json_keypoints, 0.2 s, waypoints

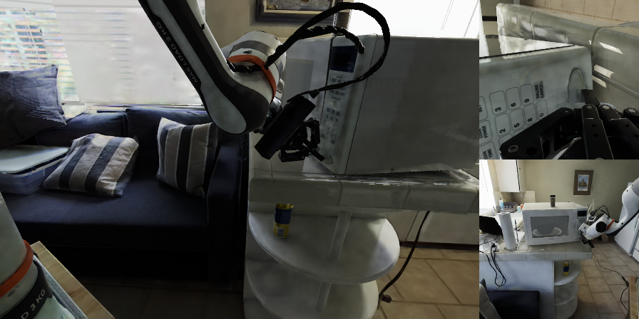R 568 -237 632, 55 -60 -59, -39 44 -81, 0. Camera 22 -376 863, 75 51 -43, 58 -82 3
{"arm": {"points": [501.9, -165.4, 701.8, 571.7, -241.3, 639.7, 564.0, -232.5, 623.5]}}

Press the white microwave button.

{"arm": {"points": [511.3, -174.6, 696.6, 581.2, -249.9, 633.8, 573.2, -241.2, 617.6]}}
